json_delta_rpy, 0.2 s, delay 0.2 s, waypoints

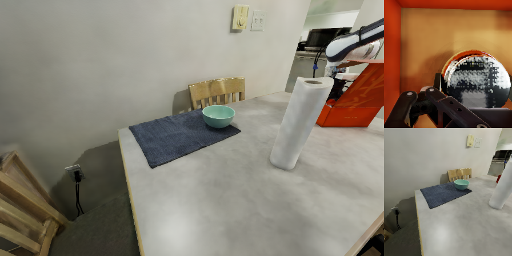R 565 -359 34, -31 19 -93, 49 87 2, 80. Camera 257 599 373, 77 -39 -51, -47 -88 -2

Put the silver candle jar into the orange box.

{"arm": {"position": {"x": 5.5, "y": -5.1, "z": -5.3}, "rotation": {"roll": -1.3, "pitch": -0.1, "yaw": -0.4}, "grip": 0.45}}
